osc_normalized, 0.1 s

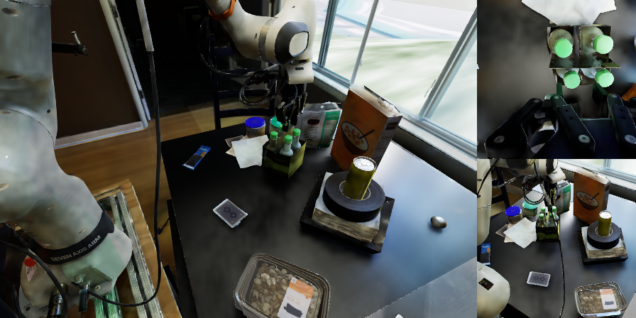R 621 64 211, 3 -3 -100, 97 24 2, 42. Camera 142 -403 627, 39 65 -65, 85 -53 -2

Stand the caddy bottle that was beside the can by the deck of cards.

[0.004, -0.008, -0.016, -0.001, 0.002, -0.006, 0.04]
